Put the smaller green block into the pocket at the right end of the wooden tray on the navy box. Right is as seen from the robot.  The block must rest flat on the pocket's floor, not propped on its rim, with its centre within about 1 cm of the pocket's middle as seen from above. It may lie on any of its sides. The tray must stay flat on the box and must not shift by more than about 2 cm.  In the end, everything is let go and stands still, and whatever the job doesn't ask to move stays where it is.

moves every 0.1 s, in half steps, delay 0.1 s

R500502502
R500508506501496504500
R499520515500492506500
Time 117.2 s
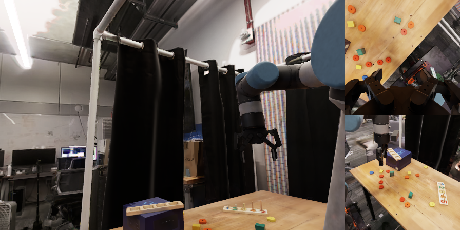C492 R574522415503600495594495466085

R498534523499486513500
R498548533500480516500
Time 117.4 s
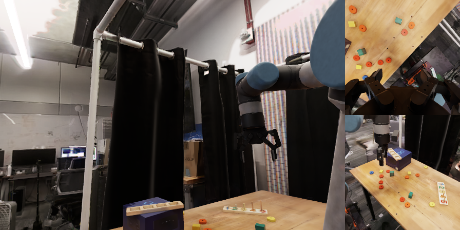C492 R574522416502600495594497467085

R498562542501474522500
R498576552502470526500
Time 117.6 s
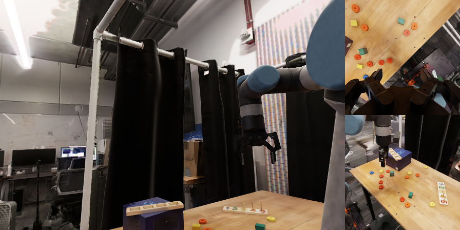C492 R574525418499600495596500471085

R500586560506464532500
R504596565509460535500
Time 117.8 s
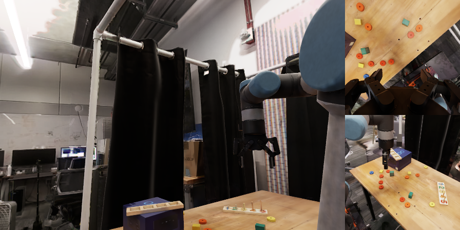C492 R574529421494600496597505477085

R507602568514456538500
R510608572518454539500
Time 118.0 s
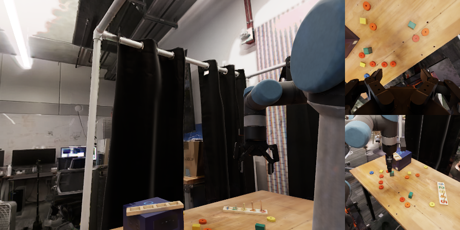C492 R574534425487599497598512485085

R512610573524452539500
R516612572531450540500
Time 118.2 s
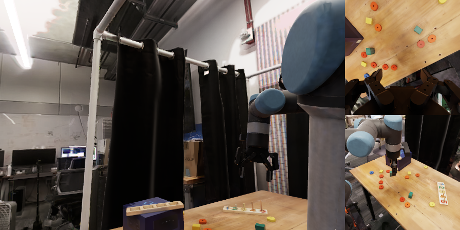C492 R575540429480598499598520495085

R520610571537450540500
R525608568543450539500
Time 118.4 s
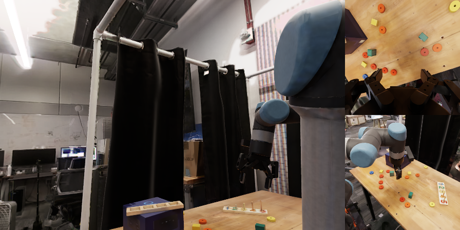C492 R575546434471596502596528507085

R529604565550450537500
R531600560556452534500
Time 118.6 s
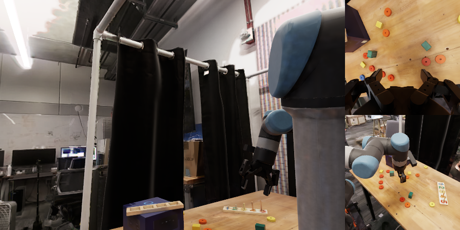C492 R577553438463593507592535519085

R534594555559454531500
R537586549562458526500
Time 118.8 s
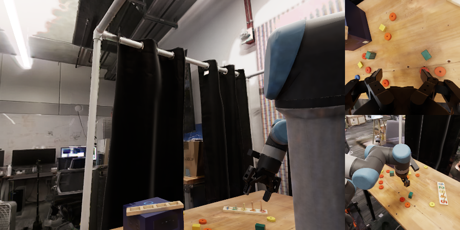C492 R578559442455589513586539533085

R538578544565460521500
R538570538566464517500
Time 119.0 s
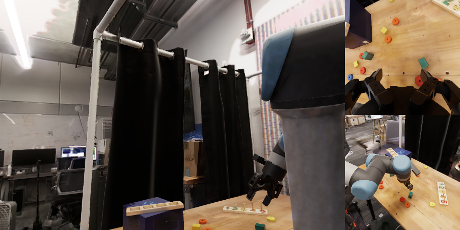C492 R581564446449584519580538546085

R539562532567468514500
R537554526566472510500
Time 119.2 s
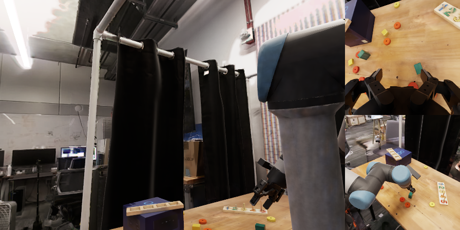C492 R583568448444578527575534557085

R534546520564476507500
R533538517561480503500
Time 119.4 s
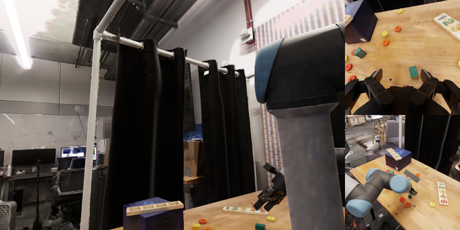C492 R585571450440573534570527566085

R530530511556484501500
R527524508549486498500
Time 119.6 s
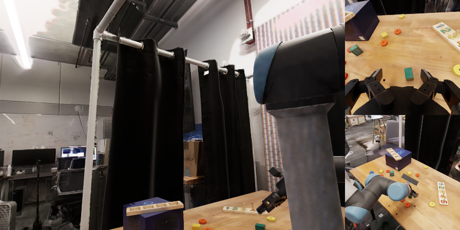C492 R587573451438567540567519572085

R522520505541490498500
R517516504533492498500
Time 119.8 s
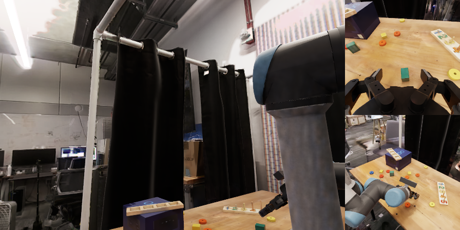C492 R589575452437563545564510576085

R511512501522494499500
R506508500515496501500
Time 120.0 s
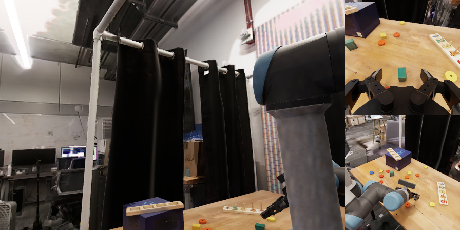C492 R590575452436560549563504578085

R504506499508498500500
R501506498
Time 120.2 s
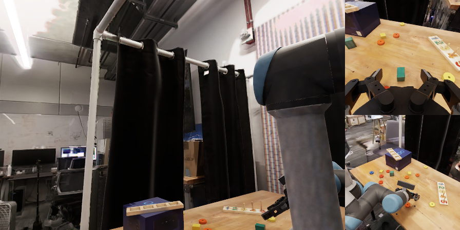C492 R591576453436558550562501578085

R500506498
R500506498
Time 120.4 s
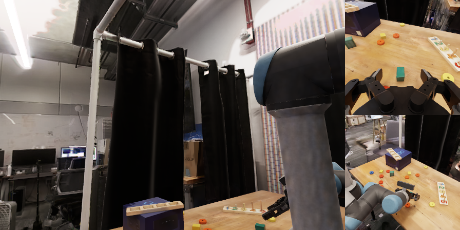C492 R591576453436558551562500579085

R500504498
hold
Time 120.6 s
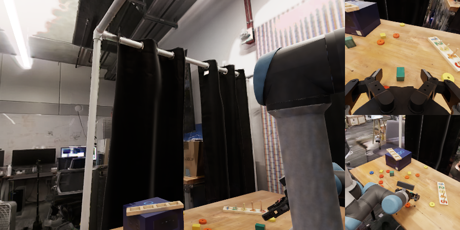C492 R591576452436557551562499579085

hold
hold
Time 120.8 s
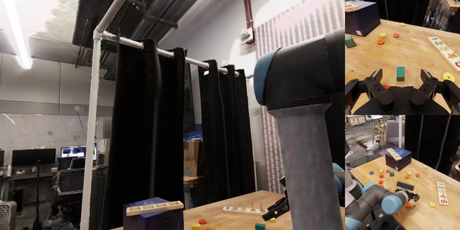C492 R591576452436557551562500579085

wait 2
R497506503
R490524509
R482544517
R470562522500496500500
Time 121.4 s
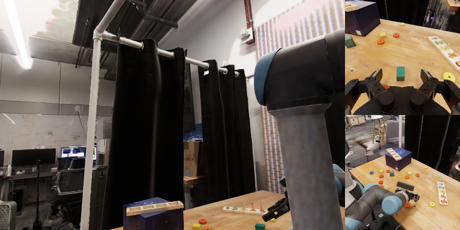C492 R591577453436557551562500578085

R465570523
R466562519
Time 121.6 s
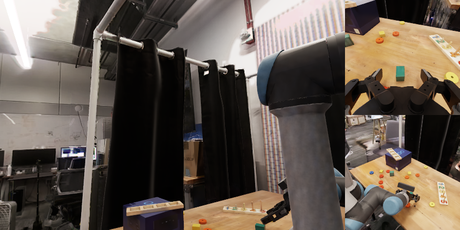C492 R589581454436557551562500579085

R472544513
R481528507
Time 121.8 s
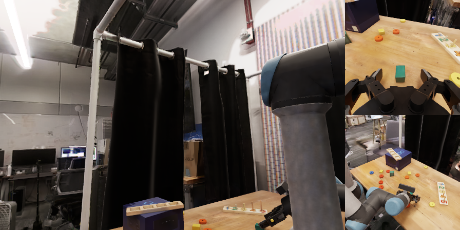C492 R587585455435557550561500579085

R488514503
R492506502
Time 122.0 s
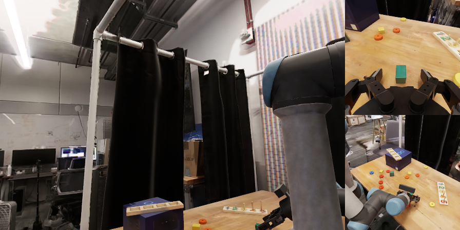C492 R586587456435557550561500579085

R496502501
hold
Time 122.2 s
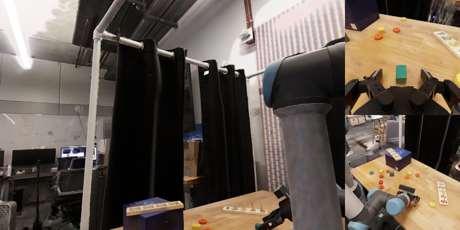C492 R586587456435557550561500579085

hold
hold
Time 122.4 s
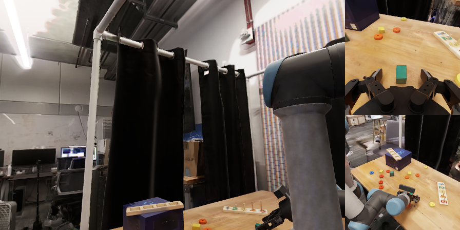C492 R586587456435557550561500579085

R498500500500500500460
R500500500500500500460
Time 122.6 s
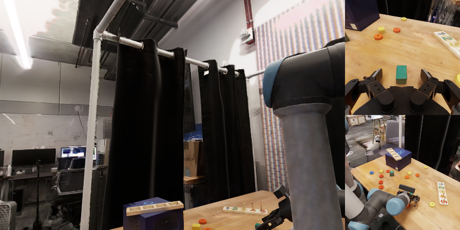C492 R586587456435557550561500579085

R500500500500500500460
hold
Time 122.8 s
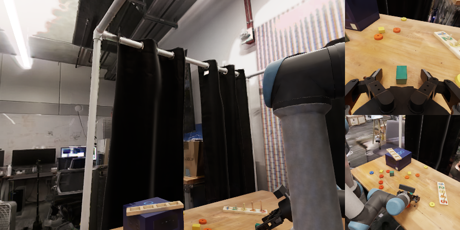C492 R586587456435557550561500579081

R500500500500500500460
R500500500500500500460
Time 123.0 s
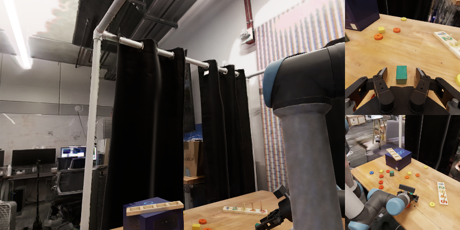C492 R586587456435557550561500579057

R500500500500500500460
R500500500500500500460
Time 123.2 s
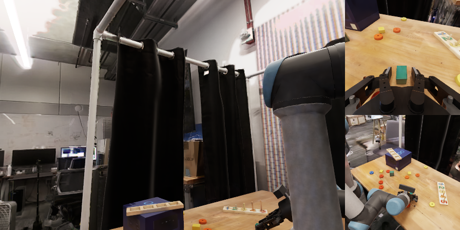C492 R586587456435557550561500579043

R500500500500500500460
R500500500500500500469
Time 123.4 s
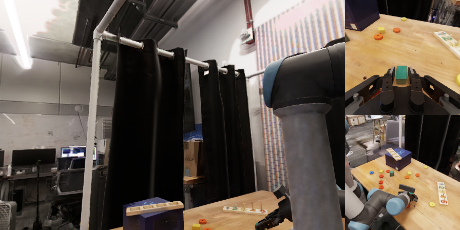C492 R585587456435557550561500579027

R500500500500500500478
R500500500500500500478
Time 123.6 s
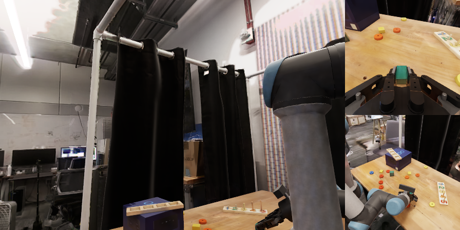C492 R585587456435557550561500579022

R500500500500500500478
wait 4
R500478500
R500454500
R494414500
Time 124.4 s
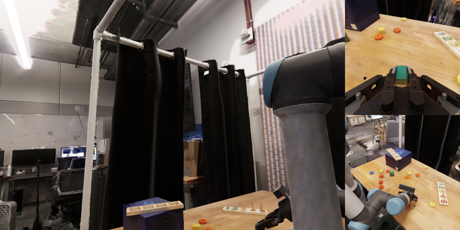C492 R585587456435557550561500579022

R485380499500496500490
R463362499500488500490
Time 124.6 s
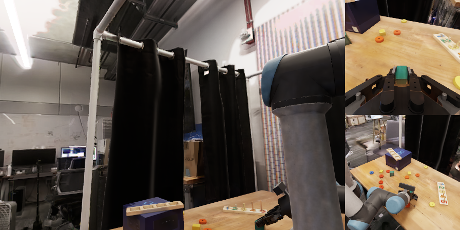C492 R585583456435557550561500580022

R439354497500480500490
R414356495502472500490
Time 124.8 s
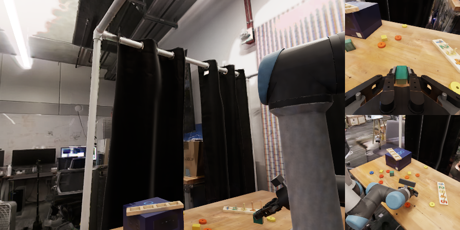C492 R584577456434557549560501580022

R395362493502468500490
R383368492502464500490
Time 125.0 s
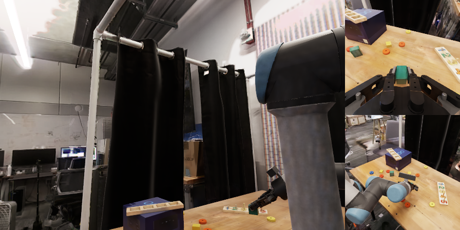C492 R579567456431557545555501584022

R376372492502464500490
R387386491502464500490
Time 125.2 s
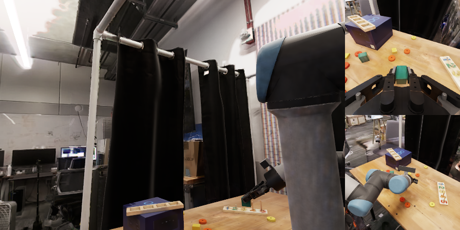C492 R572559455428557540549501587022

R401400492502464500490
R430428493502472500490
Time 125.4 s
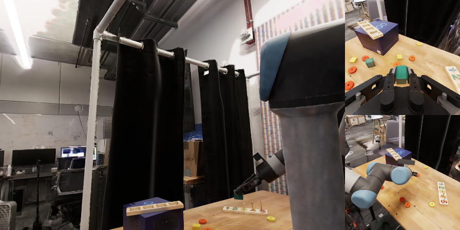C492 R565552455425557534542501591022

R455452495502480500490
R475472498500488498490
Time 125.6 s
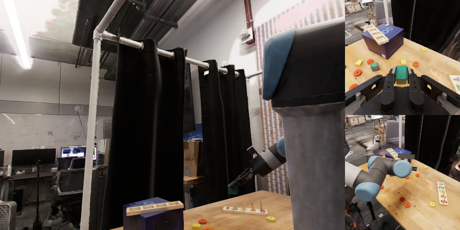C492 R560547454423557529536500593022

R487486499
R494492501
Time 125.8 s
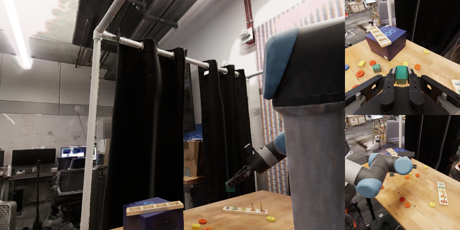C492 R558545454423557527533500594022

R498496500
hold
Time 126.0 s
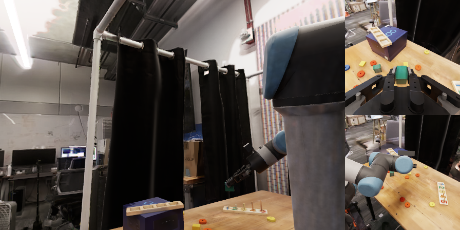C492 R558545454422557526532500595022

hold
hold
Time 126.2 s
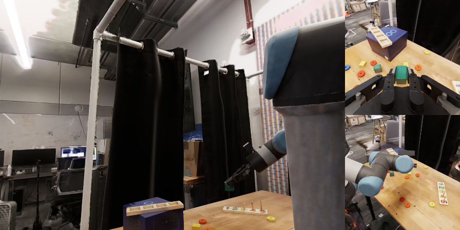C492 R558545454423558526532500595022

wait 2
R488500503500496502490
R452500508500484502490
R398502511500466502490
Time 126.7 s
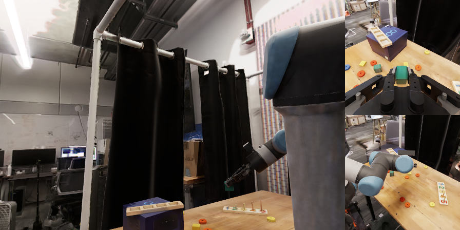C492 R557545454422558525531500595022

R334506510500446500490
R276514504500430500490
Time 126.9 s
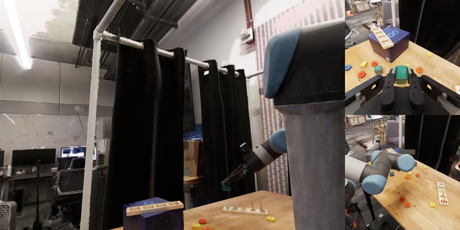C492 R553545455421557521526500597022

R236524489500420500490
R285522488500436500490
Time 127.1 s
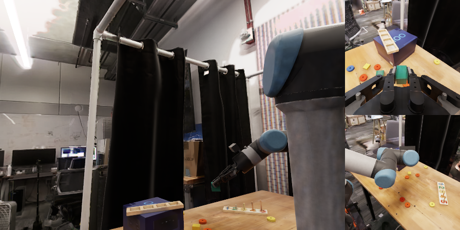C492 R540545456419558510513500599022

R281528472500438500490
R299532463500444500490
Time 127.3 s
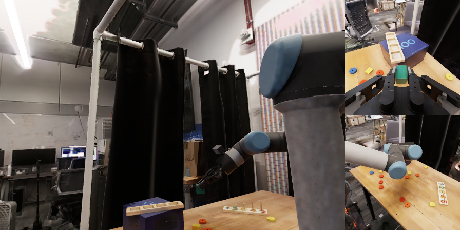C492 R525547455418558497497500600022

R332530463500454500490
R379522470500466500490
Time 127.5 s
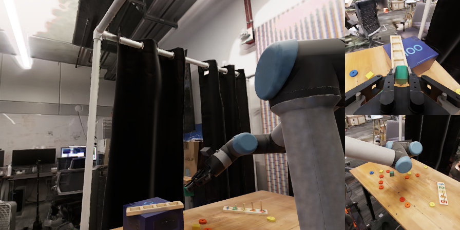C492 R514548453419558488485500599022

R425514480500480500490
R460508487500488500490
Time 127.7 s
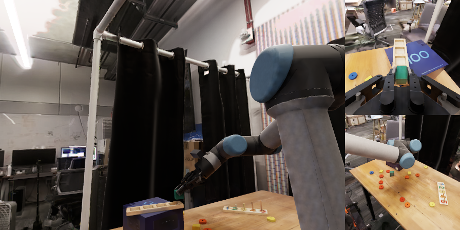C492 R505550451420558481477500597022

R482504494
R491502498
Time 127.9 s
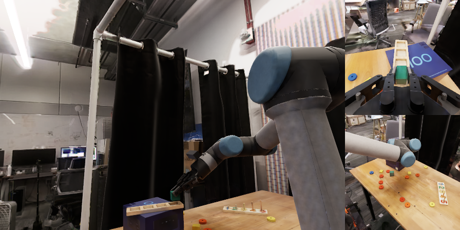C492 R502550450421558479475500597022

R496502499
hold
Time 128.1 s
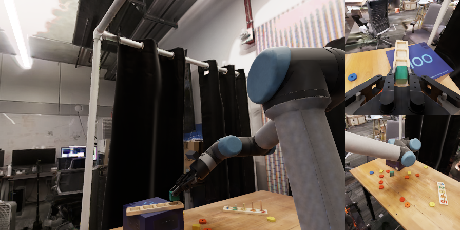C492 R502551450421558478474500596022

hold
hold
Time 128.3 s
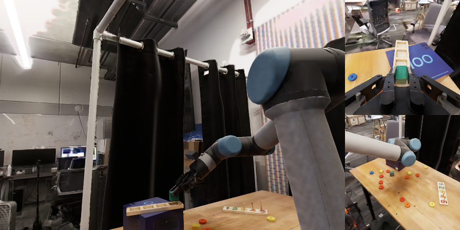C492 R501551450421558478473500596022

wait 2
R502502500
R502504500
R502506500
R502508500
R502508500
R500510500
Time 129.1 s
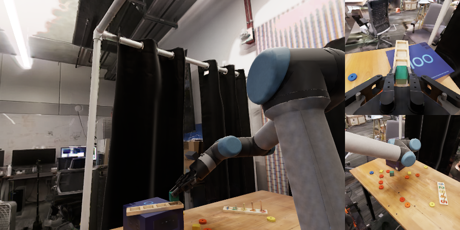C492 R501551450421558478473500596022

R500510500
R500510500
